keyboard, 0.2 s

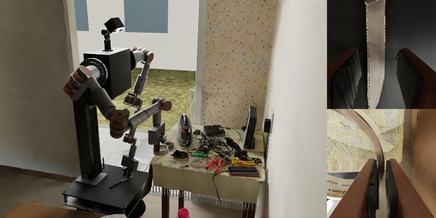R -38 795 1508, -1 100 -1, -36 -1 -93, 7. L -289 1281 1989, -24 94 -24, -71 -1 70, 32. Camera 876, 0 34 94, 100 0 0

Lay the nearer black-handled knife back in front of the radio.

R> x7 L> x2
